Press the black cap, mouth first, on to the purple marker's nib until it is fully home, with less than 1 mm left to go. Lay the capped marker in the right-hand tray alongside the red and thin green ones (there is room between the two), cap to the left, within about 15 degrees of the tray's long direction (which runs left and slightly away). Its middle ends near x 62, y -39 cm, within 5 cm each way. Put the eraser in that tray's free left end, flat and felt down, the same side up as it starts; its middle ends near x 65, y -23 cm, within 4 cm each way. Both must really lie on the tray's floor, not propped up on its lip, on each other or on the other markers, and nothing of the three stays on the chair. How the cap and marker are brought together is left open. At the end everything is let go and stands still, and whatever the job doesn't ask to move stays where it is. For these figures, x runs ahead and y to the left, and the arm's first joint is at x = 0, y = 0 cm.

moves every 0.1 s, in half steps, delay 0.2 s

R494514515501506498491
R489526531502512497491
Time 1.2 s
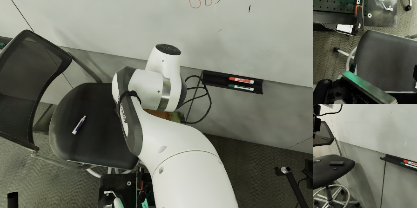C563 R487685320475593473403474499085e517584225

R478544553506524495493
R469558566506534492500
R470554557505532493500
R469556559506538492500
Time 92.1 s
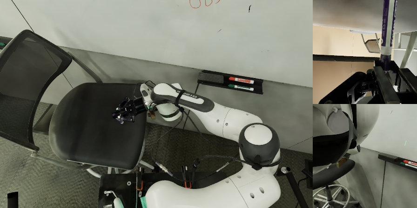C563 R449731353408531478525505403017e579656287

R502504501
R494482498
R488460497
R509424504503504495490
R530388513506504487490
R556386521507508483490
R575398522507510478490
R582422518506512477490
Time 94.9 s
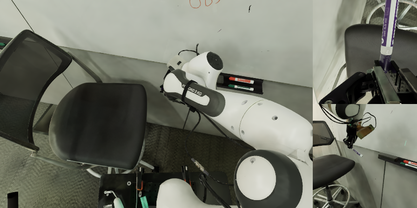C563 R510708376456587522503526403017e560600258

R576474528508524471490
R577474529506524473490
R582476532506524473490
R587478533506524473490
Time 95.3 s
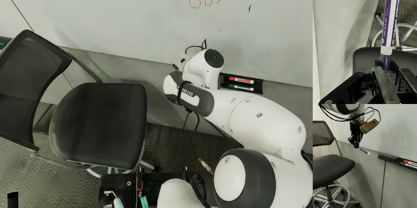C563 R522706380473592529499530405017e550594257

R590480535507524476490
R589482537507524476490
R562484530506520485490
R558490528505520489490
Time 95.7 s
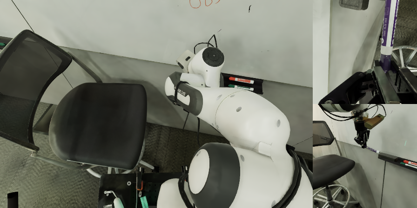C563 R537705383492594534496534406017e540590259

R561496527503520492490
R573504528502520494490
R555508523502516501490
R554518520501514506490
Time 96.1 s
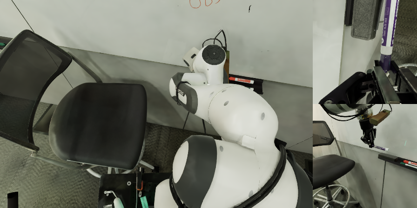C563 R550703387506593537494537407017e535589261

R555526518500514510490
R563536521500514514490
R544540521499512516490
R547548523498510518490
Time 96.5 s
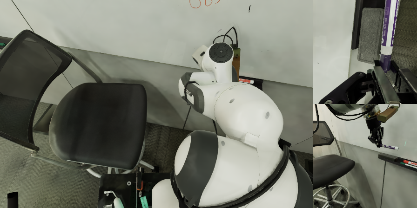C563 R563701388513592537492539408017e536589262

R550554522496510519490
R559558524496510519490
R545556519496510519490
R541558518495506518490
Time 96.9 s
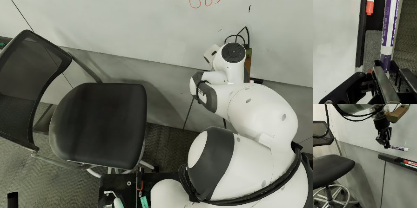C563 R573701389515591538489540409017e541591263

R532560517496504517490
R529558518494502515490
R523558516494502515490
R517556514494502515490
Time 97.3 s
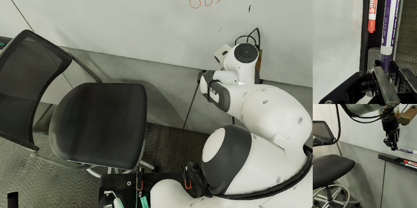C563 R584703391515591538486540410017e548595265

R511554512494502515490
R505554511494500515490
R503554509495500514490
R502554508495502514490e545536516
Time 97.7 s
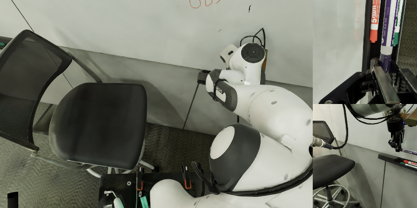C563 R589704392514591538485540410017e552597265

R503554507495502514490e545536516
R502552508495502514490
R494552508494502515490
R488552507494502515490
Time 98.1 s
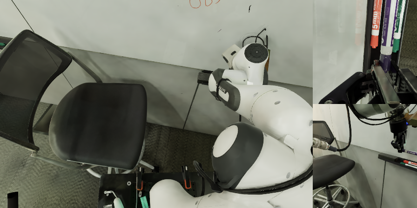C563 R592705392514591538486540410017e553598266

R484552506494502515490
R482552505494502515490
R482552505494502515490
R483552503494504515490
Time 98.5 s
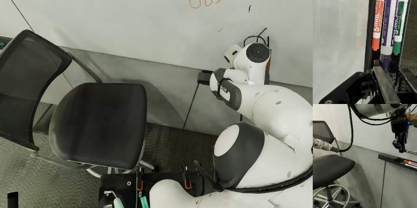C563 R593705393515591538486540410017e554599266

R483548503496504517490
R485542504498504513490
R486532503498502511490
R489520502500502507490
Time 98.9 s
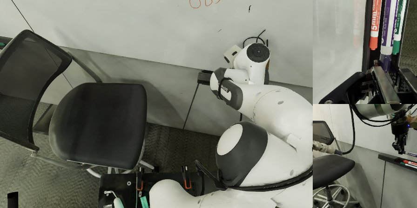C563 R593708393512592537485538409017e556600267

R492506502
hold
R501494496
R503494495
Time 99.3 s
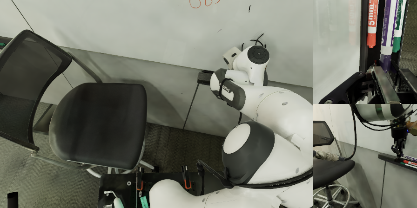C563 R591712394508593536482537409017e559603268

R505496493
R503498492
R500498493
R499500494
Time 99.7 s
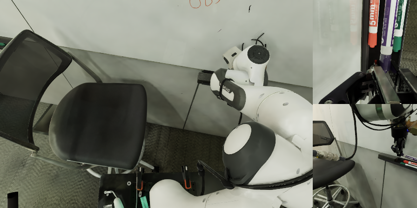C563 R591711394508593537482538409017e559603268

R499500494
R499500494
R499500494
R501510503499500494490
R503520509497502491490
R506532516496502488490
R507536522497502486490
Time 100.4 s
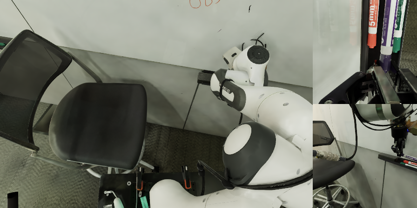C563 R591712394509593536483537409017e559603268

R509526523500502490490
R509524523502502494490
R510522524
R511524522
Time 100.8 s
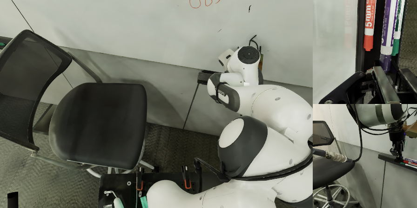C563 R591716394515593533484535408017e558604271

R509526523507500500490
R505530525506500502490
R503530524506500502490
R502528526506500502490
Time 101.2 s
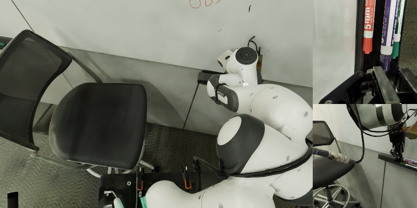C563 R592718394517593532484535408017e557604273

R502526526506498502490
R502520526506498502490
R503518524
R505514525
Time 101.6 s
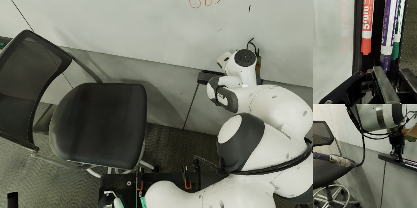C563 R592720394517593532484535408017e558605274

R503514524
R503514524
R503514524
R503514521503500502514
R501510516503500502510
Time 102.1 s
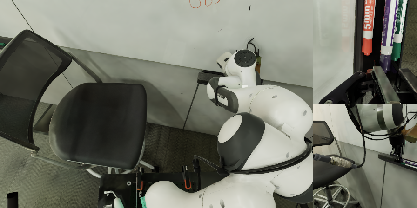C563 R592721395517593533485536408017e559606274

R502504508502500501510
hold
hold
R499496497
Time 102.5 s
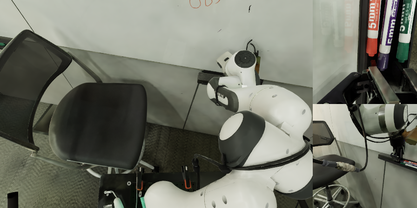C563 R592723397515592535484537408027e560608276

R499496497
R498498496
R499498494
R499498494
R499498494
R499498494
R499498494
R499498494
R499498494
R499498494
R499498494
R499498494
R499498494
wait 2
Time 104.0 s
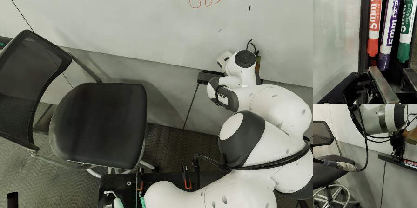C563 R592722397516592535484537409027e560608276

hold
R498480492
R494460484
R486424464
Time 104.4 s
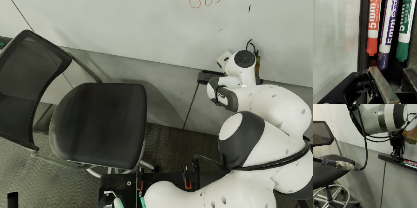C563 R592722397516592535485537408027e559607275

R476396443
R473396419
R473408401
R477436407
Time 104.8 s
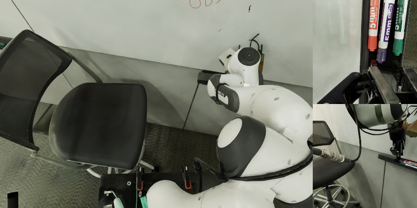C563 R591712393515592536483539409027e556602270

R481460422
R485478451
R490488476
R493490495
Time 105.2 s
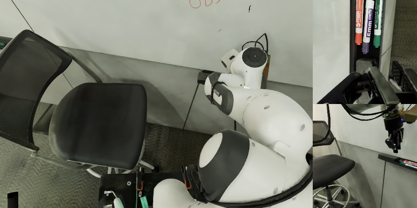C563 R589702381516592534483537409027e545592261

R495490507
R497490512
R497490512
R499492512
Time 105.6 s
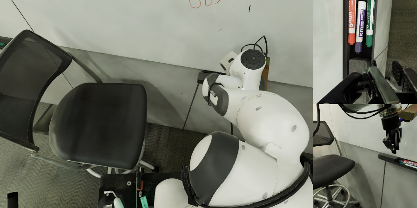C563 R588702378517593533484536408027e541590259

R499494509
R501496506
R501498506
R502498504
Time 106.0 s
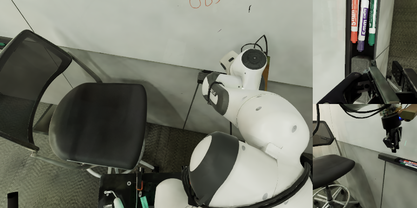C563 R587701379516592534485537408027e541590259

hold
hold
hold
hold
hold
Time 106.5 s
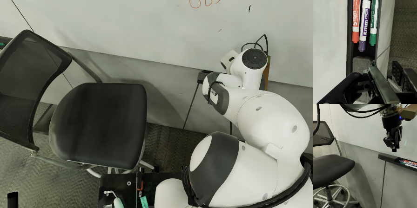C563 R588701379516592535485537409027e541590259

hold
hold
hold
hold
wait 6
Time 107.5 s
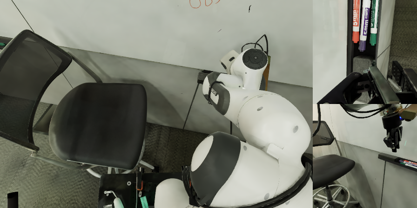C563 R588701380516592535484537409027e542590259

done
